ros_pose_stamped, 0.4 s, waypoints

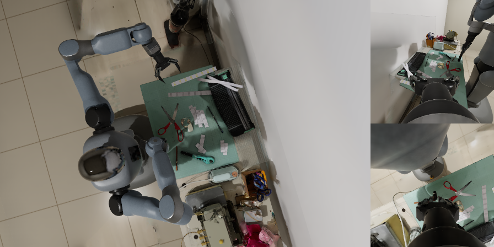R 231 -13 120, 6 -4 -100, 43 90 -1, 20. L 382 326 194, 28 -77 -58, -94 -35 0, 100. Camera 394 23 1987, -1 3 -100, 96 -28 -2
right_pose: {position: {x: 0.2311, y: -0.0128, z: 0.1201}, orientation: {x: 0.221, y: 0.975, z: -0.014, w: 0.036}}
right_gripper: {position: 0.0196}
left_pose: {position: {x: 0.3823, y: 0.3256, z: 0.1936}, orientation: {x: 0.728, y: -0.508, z: 0.378, w: 0.263}}
left_gripper: {position: 0.1002}

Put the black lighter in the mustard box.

right_pose: {position: {x: 0.3448, y: -0.1189, z: 0.1807}, orientation: {x: 0.193, y: 0.979, z: -0.009, w: 0.070}}
right_gripper: {position: 0.0000}
left_pose: {position: {x: 0.3820, y: 0.3256, z: 0.1933}, orientation: {x: 0.728, y: -0.508, z: 0.378, w: 0.263}}
left_gripper: {position: 0.1009}
